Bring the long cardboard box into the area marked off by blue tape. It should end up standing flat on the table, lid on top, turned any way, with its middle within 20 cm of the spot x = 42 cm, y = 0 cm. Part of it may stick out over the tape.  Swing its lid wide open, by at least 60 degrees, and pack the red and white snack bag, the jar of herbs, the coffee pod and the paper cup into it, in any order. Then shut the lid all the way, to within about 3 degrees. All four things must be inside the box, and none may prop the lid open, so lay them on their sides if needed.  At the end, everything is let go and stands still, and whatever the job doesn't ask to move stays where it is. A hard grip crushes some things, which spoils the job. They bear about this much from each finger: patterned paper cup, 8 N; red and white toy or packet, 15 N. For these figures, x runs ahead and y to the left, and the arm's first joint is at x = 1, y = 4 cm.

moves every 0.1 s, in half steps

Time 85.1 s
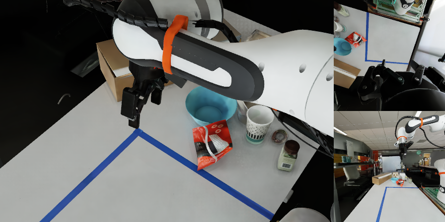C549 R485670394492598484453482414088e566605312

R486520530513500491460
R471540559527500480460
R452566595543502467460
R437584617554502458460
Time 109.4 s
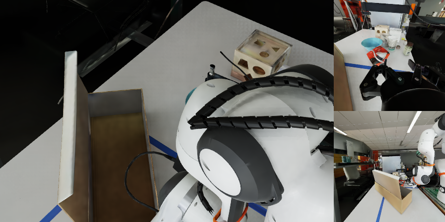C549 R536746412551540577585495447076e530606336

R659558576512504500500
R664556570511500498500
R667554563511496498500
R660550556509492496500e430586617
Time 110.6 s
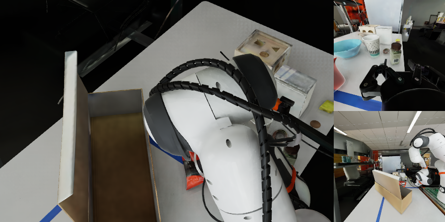C549 R582761424544534583588501453076e513627366

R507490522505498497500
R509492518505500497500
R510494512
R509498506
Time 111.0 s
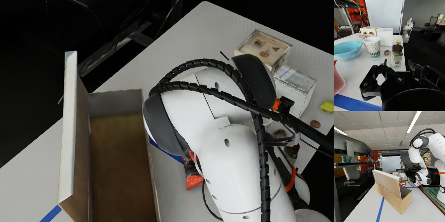C549 R583760427544532584589501454076e513628366

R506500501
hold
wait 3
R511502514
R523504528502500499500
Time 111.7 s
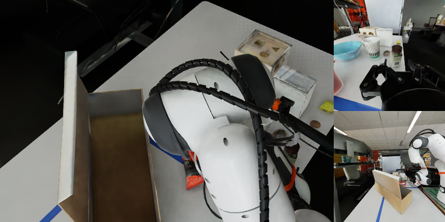C549 R584760427545531584588500453076e513628367

R529506541
R532510546
R523510535e483530518
R521512532e478530517
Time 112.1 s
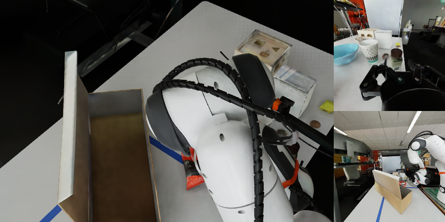C549 R588760433545529584588501453076e514630370

R513514527
R510518527494498502500
R504516521494498502500
R505516518494498502500
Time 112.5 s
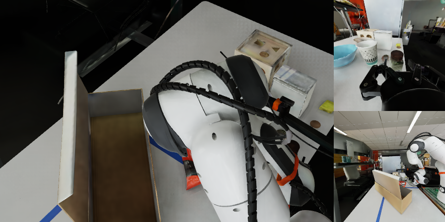C549 R590761437545528585588501453076e512634372

R505514516494498502500e476522504
R508514516494500502500e473524503
R507514519494500502500
R502514518494498502500
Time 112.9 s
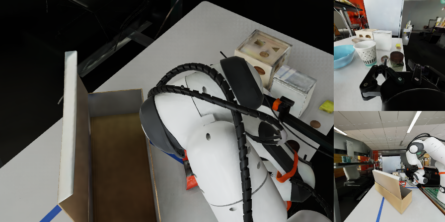C549 R592761439545528585588501453076e511636373

R499514513494498502500
R497512507494498502500
R497510502494500502500
R496510500494500502500
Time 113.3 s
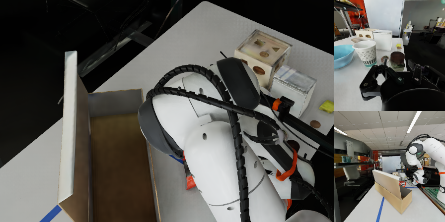C549 R592762440545528585589501453076e510637374

R496508500494500502500
R494506502
R496504500
hold
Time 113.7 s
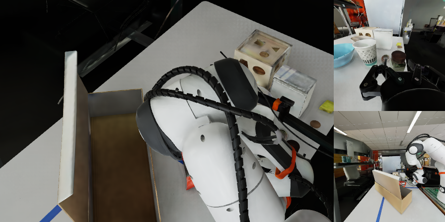C549 R592762440544530584588500453076e509637373

hold
hold
hold
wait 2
R500500500500500500460
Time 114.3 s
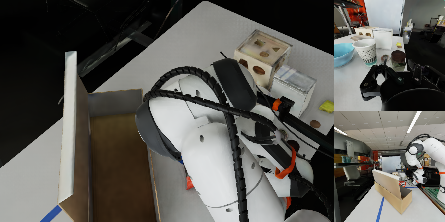C549 R591763440544531584589500454075e509638373

R500500500500500500460
R500500500500500500460
R500500500500500500467
R500500500500500500477
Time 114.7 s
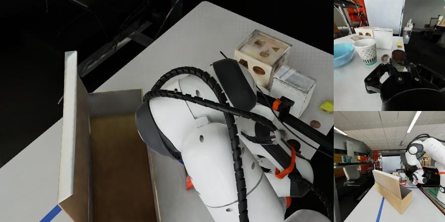C549 R591763440544531584589500454045e509638373

R500500500500500500486
R500500500500500500486
R500500500500500500486
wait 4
R499484498
R497468495
R497468495
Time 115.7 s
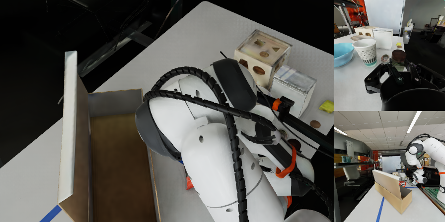C549 R592762440544531584589499454045e509637373

R494470494
R492476491
R492482491
R495484492
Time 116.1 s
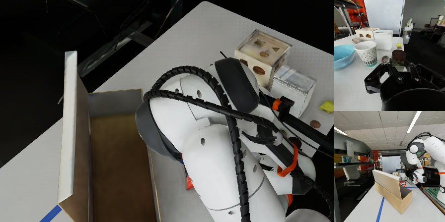C549 R591760440544531584589500454045e509635371

R497488495
R499492498
hold
hold
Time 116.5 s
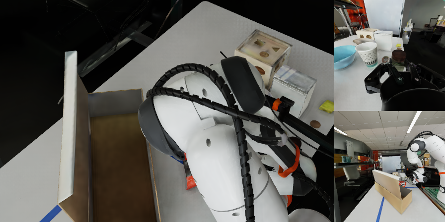C549 R591758439544531584588500453045e510632370

R502502503
R502504503
R502504503
R502504503
R502504503
R502504503
R502504503
R502504503
R477478501499496498490
R450452499501494497490
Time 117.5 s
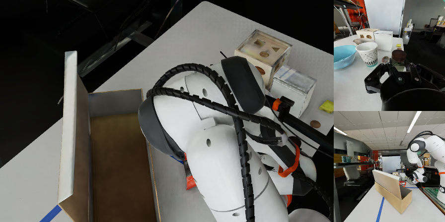C549 R590758440544530585589499454045e511631368

R409422499500488496490
R377400494499486498490
R353396493498484501490
R343404489498484504490e659358355
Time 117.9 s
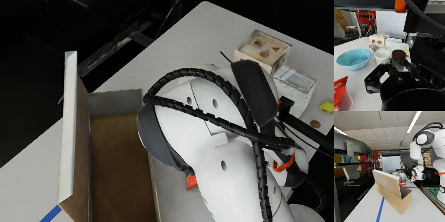C549 R575744444537527589593494464045e513620355

R339422494497484507490e683382382
R336438501495484508490
R335458514495484508490
R335468525495482508490
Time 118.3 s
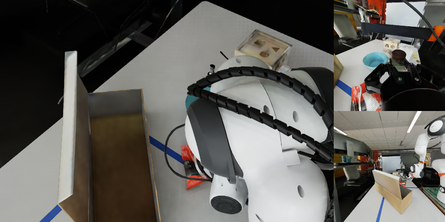C549 R551734447527527592596494474045e530608342

R337474539495480508490e525490484
R334474552498478504490e473504491
R332474561499478503490
R330476565498476501490
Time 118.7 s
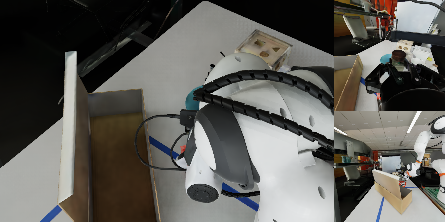C549 R527730453514529595599497486045e531607340

R334480564499476498490
R335484566499476498490
R335488566499478498490
R333490565500478500490
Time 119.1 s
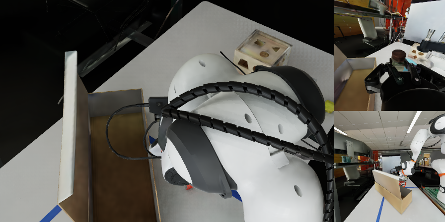C549 R503726462501529596600496500045e521610340

R332500568498478501490
R332508568499478503490
R339524568498478504490
R344540565498478504490e403574541
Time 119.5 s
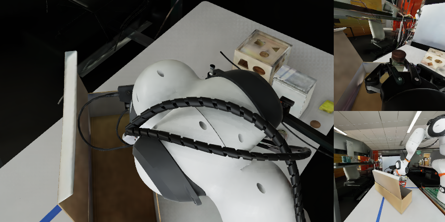C549 R480723472490528595599496512045e509616342

R360564560495480503490e407584551
R374584555493482504490
R397608547493486504490
R413626542494488506490
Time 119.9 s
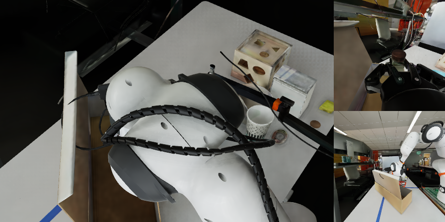C549 R466729479483528594598496519045e500625347

R425638534493490507490
R433642529493490507490
R444630524494492506490
R453618519497494507490
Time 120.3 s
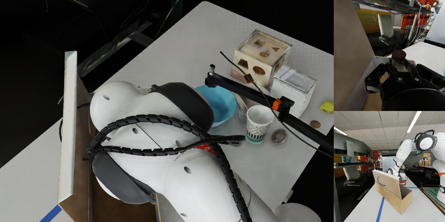C549 R458746483479531593597497523045e491638354

R463598512498494508490e472574537
R470584505500496507490e479560530
R477568501500498507490
R482556498500498507490
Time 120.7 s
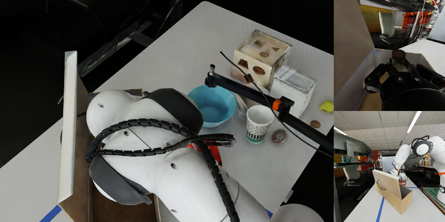C549 R456757485478531592597497525045e488646359

R482540495498498508490
R483530492498500508490
R483524492498500508490
R483522492498500508490
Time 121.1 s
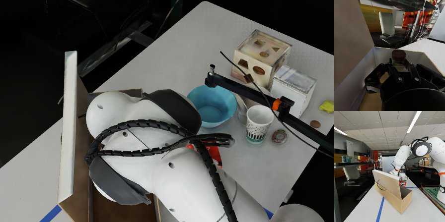C549 R455759486477531592597497525045e487648360

R485522491497500507490
R486524490497500507490
R489522490
R492516495
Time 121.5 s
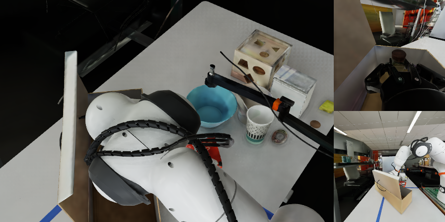C549 R454761484476532592597500525045e487649360

R497508499
hold
R501496502
R501494502
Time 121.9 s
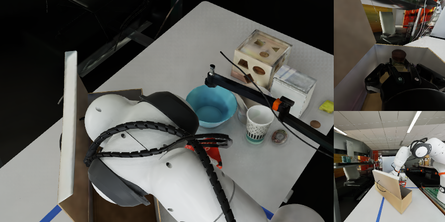C549 R453762484476531592597500525045e486650360

R502496499
R502496499
R502498499
R502498499
R502498499
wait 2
R501498497502500499528
R501498497502500499528
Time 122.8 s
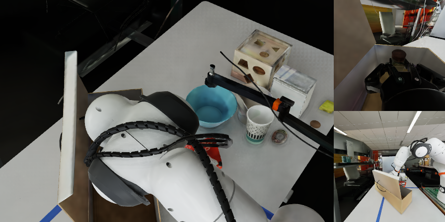C549 R453762485476531592597501525050e486650360

R501498497502500499528
R502500496499500498519
R502500496499500498510
R502502496
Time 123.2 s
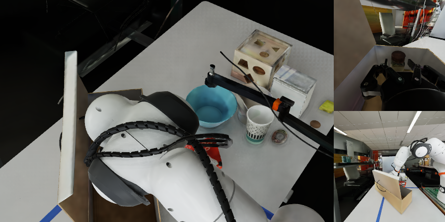C549 R453762485476530592597501525073e486650360

R502502496
R502502496
R502502496
R502500496
R502500496
R501500497
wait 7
R503480486
R507460474
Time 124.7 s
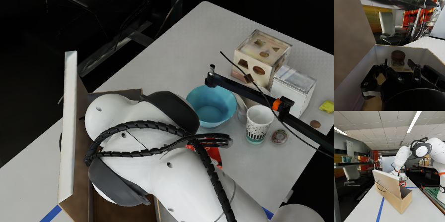C549 R454762484476531592597500525073e487649360

R512438464498502501500
R520422456498506501500
R541408442490520507500
R563398428483532511500
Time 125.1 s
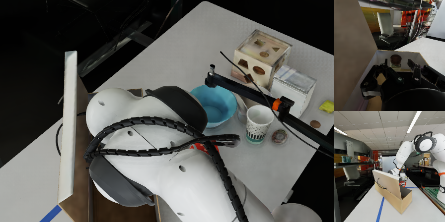C549 R456752478481533592598502519073e490639354

R592420407480542525515
R613444391478548536515
R633476381479550545513
R643496379482552550500
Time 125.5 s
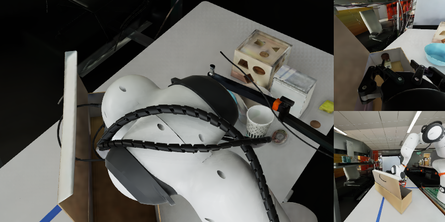C549 R471745464497543590598519495088e500625347

R644506383484552553500
R643506389488554555500e606428479
R641504394492554558500e608434480
R641502397494554556500
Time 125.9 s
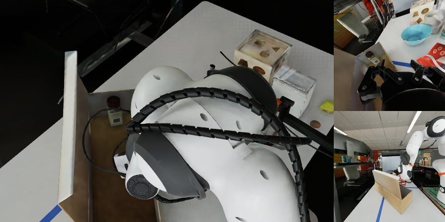C549 R491751445507554584585540467088e512616344

R640500400495554558500
R638498401495556558500
R640500407495556555500
R643500415495554555500
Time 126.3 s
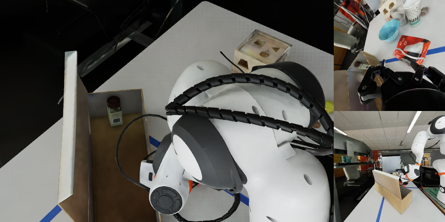C549 R511755428515563576560555442088e525609342

R647506429498550552500
R652510440498548549500
R644516464499542539500
R632518484499534532500
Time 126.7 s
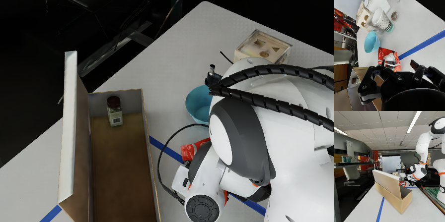C549 R532760417518570569533562429088e537606341

R604516507501524521500
R583514522503518512500
R554508529504512507500
R536504529504506502500
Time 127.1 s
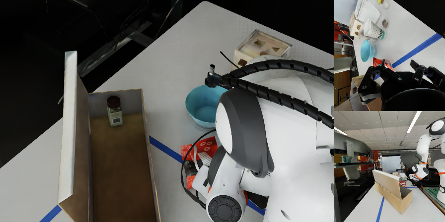C549 R543762415518572567523563426088e539606342

R522502531
R519498533
R517496534
R516494535
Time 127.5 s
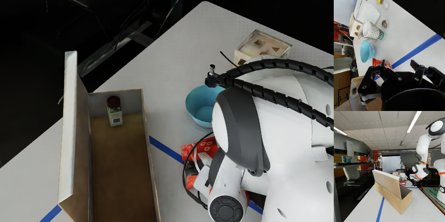C549 R543762416518571567523564426088e538607343

R514496529
R510498520
R507500510
hold
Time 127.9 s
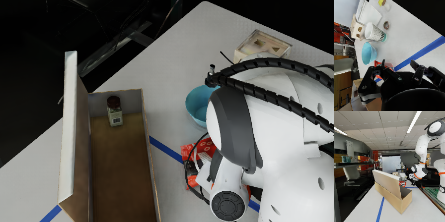C549 R545762419519571568522565427088e537607344

hold
hold
R498498497
R498498497
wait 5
R498516511
R499532524
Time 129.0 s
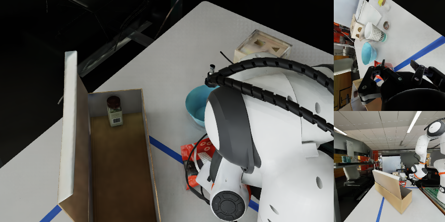C549 R545762419519571568522565427088e535608345

R495546529
R492558531
R478552510499498498500
R467542486501494497500
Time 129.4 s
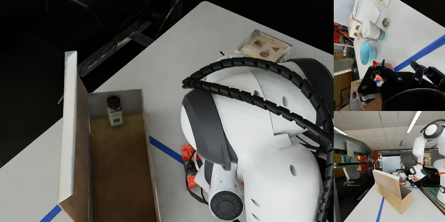C549 R543767421518571568521565427088e527611350

R457528471502492499500
R449516466506490501500e482502495
R446508464508490502500
R442504461508490502500
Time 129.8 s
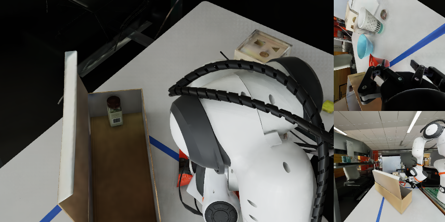C549 R537770416514572568525564428088e524613350

R439498465509492503500
R434494469509492503500
R432494475510490505500
R429494479509490503500
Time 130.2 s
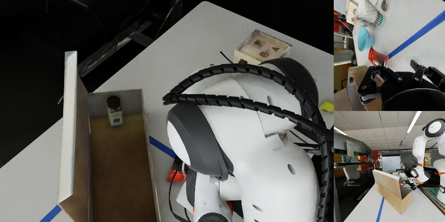C549 R529771412509571570527565429088e522612348

R430494488509490503500
R432494494509492503500
R448494498508494502500
R454496506508496502500
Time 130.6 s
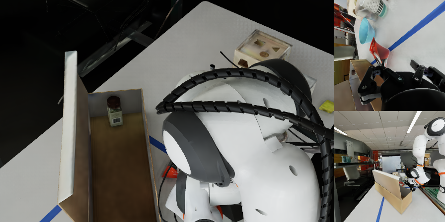C549 R519770410504570571530567432088e520612346

R457496511508496502500
R459498514508496502500
R463498512508496502500
R469502511507498500500
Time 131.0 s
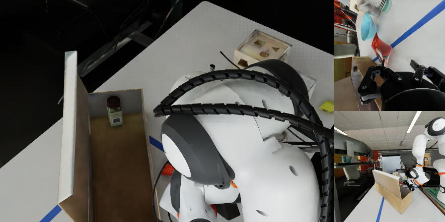C549 R514770412501569572530569434088e520612345

R473504510507498500500
R473504510507498500500
R476506511506498498500
R476508511506498498500
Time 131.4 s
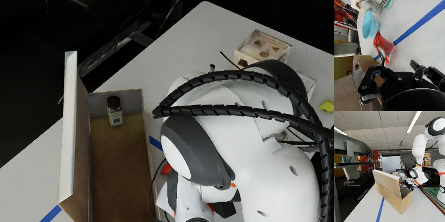C549 R511769413499569573531570435088e519612345

R481510507
R486510504
R492512503
R494512502
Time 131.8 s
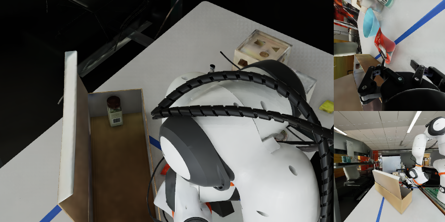C549 R510769414498568573531570436088e519613345

R494512502
R494512502
R494510502
R497508502
